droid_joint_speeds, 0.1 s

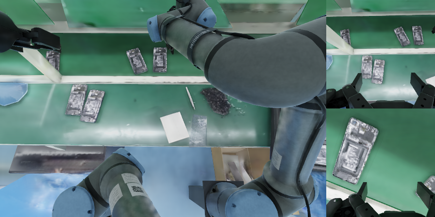R joints -66 -124 -83 -63 90 -2, 681 -79 74, 0 0 -100, 43 -90 0, 87. L joints -46 -54 -111 -83 71 40, 375 303 418, 47 2 -88, 1 -100 -2, 88. Camera 76 -4 749, 39 1 -92, 1 -100 -1

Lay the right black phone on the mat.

[-0.23, 0.11, -0.13, 0.01, 0.00, -1.42, 0.00, 0.00, 0.00, 0.00, 0.00, 0.00, 0.00, 0.00]
